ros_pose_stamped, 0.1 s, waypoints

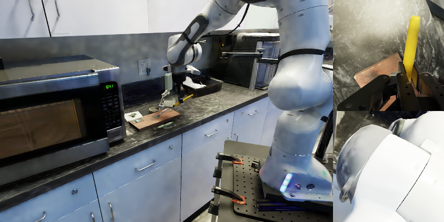R 447 -383 104, -8 -4 -100, -46 89 1, 15. Camera 232 610 496, 26 -87 -41, -96 -28 -1
pose: {position: {x: 0.4474, y: -0.3828, z: 0.1042}, orientation: {x: 0.237, y: -0.970, z: 0.008, w: 0.045}}
gripper: {position: 0.0154}

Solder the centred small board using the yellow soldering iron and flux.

pose: {position: {x: 0.4407, y: -0.3810, z: 0.0976}, orientation: {x: 0.249, y: -0.968, z: 0.008, w: 0.037}}
gripper: {position: 0.0000}
